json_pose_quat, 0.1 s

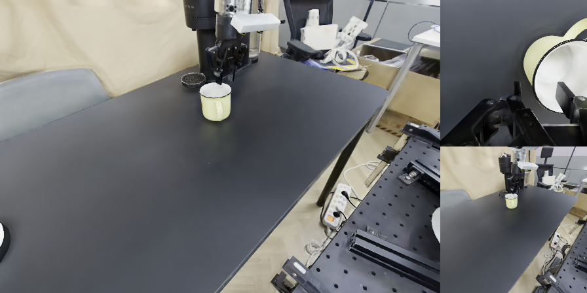R 616 -26 102, 1 13 -99, 2 99 13, 44. Camera 165 389 396, 56 -48 -68, -67 -74 -3
{"arm": {"position": [0.616, -0.026, 0.102], "rotation": [0.002, 0.011, 0.998, 0.067], "gripper": 0.044}}

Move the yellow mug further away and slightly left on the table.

{"arm": {"position": [0.606, -0.025, 0.079], "rotation": [-0.006, 0.000, 0.997, 0.075]}}
